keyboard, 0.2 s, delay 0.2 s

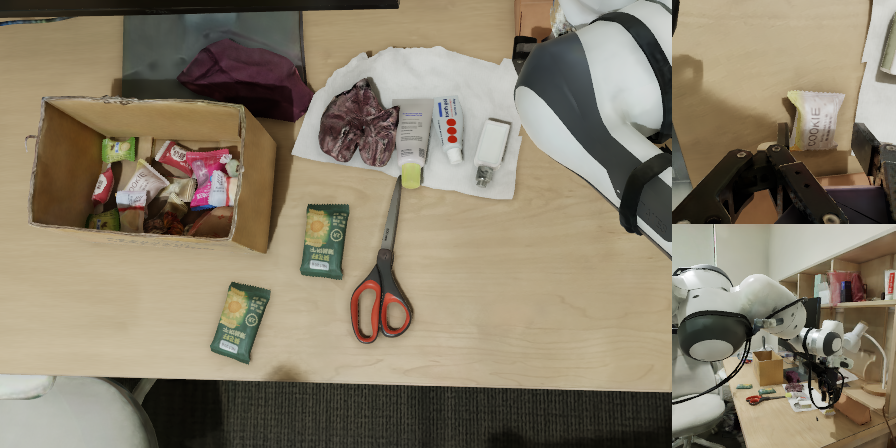R 149 813 298, 0 100 -2, -99 0 15, 51. Camera 868, -15 97 17, 99 15 0

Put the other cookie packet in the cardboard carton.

> f6 w1 x1
